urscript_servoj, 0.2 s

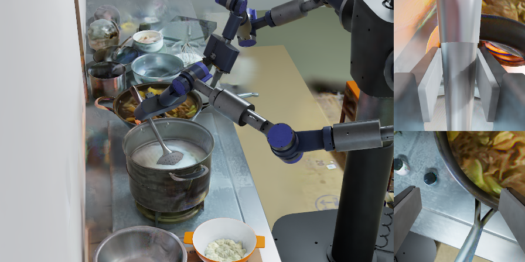R joints 140 -52 -107 -113 52 117 31, 483 -299 278, 40 15 -90, 34 -94 0, 59. L joints 16 95 -37 -39 -62 55 16, 720 -94 284, 31 -63 -71, -90 -45 0, 23. Camera 806 1764 1453, -11 -83 -55, -99 14 0
servoj([2.4421, -0.9121, -1.8728, -1.9789, 0.9109, 2.0501, 0.5332]) # right
rq_move(88) # right
servoj([0.2709, 1.6568, -0.6532, -0.6776, -1.0855, 0.9614, 0.2744]) # left
rq_move(191) # left

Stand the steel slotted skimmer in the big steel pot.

rq_move(90) # right
servoj([0.2756, 1.6506, -0.6505, -0.6867, -1.0836, 0.9696, 0.2690]) # left
rq_move(255) # left
